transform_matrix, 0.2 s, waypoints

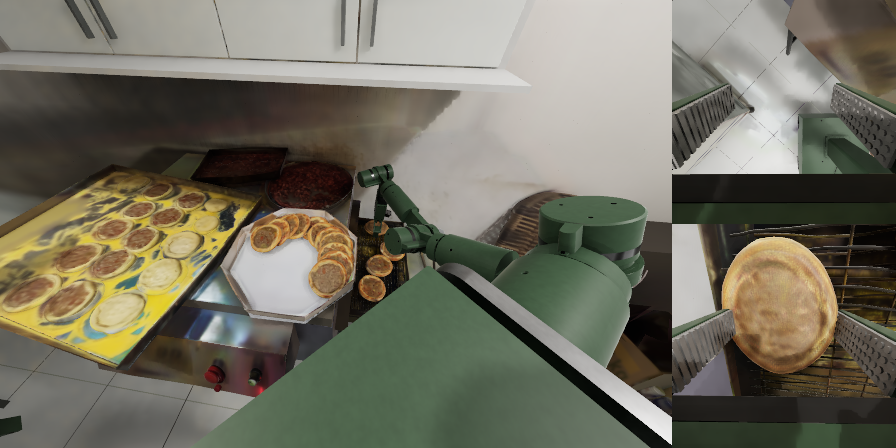R 594 -631 7, 10 -9 -99, -71 69 -13, 85. L 446 430 268, 30 -2 -95, -1 -100 2, 85. Base. Head -36 45. Camera 99 -35 792, 57 -42 -71, -59 -81 0
right matrix: -0.695 -0.712 0.098 0.594 -0.719 0.689 -0.092 -0.631 -0.002 -0.135 -0.991 0.007; gripper: 0.085
left matrix: 0.953 -0.005 0.302 0.446 0.001 -1.000 -0.021 0.430 0.302 0.020 -0.953 0.268; gripper: 0.085
base: 0.000 0.000 0.000
head: -0.625 0.784

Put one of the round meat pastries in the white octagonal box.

right matrix: -0.690 -0.719 0.080 0.594 -0.723 0.686 -0.079 -0.632 0.002 -0.113 -0.994 0.005
left matrix: 0.953 -0.005 0.302 0.446 0.002 -1.000 -0.022 0.430 0.302 0.021 -0.953 0.268
head: -0.623 0.784
